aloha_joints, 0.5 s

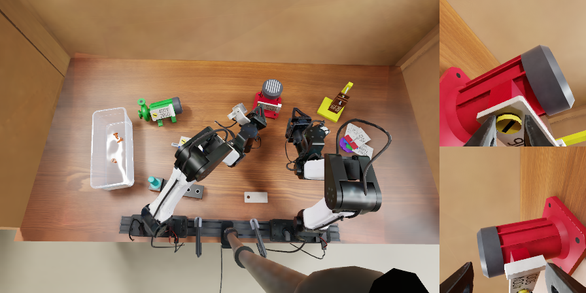R joints 0 98 22 61 -7 91, 409 -232 125, 96 11 -26, -26 4 -96, 53. L joints -46 136 65 66 -26 -63, 452 -108 98, 94 -33 -9, -9 -48 87, 19. Camera -37 23 930, 36 2 -93, 4 -100 -1
[-0.811, 2.375, 1.127, 1.157, -0.449, -1.102, 0.20, -0.005, 1.713, 0.389, 1.063, -0.127, 1.589, 0.56]

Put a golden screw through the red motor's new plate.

[-0.831, 2.342, 1.159, 1.026, -0.516, -0.758, 0.14, -0.056, 1.673, 0.549, 0.884, -0.126, 1.581, 0.57]
